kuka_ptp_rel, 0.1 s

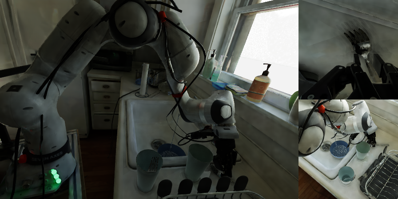R joints -10 38 -13 -102 -32 141 97, 600 -329 19, -7 -46 -88, 100 -4 -6, 29. Camera 96 -463 490, 48 77 -42, 87 -48 12

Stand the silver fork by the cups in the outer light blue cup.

PTP_REL {A1 -0.11, A2 0.01, A3 0.08, A4 0.04, A5 0.08, A6 -0.03, A7 -0.20}
GRIP(26.6)
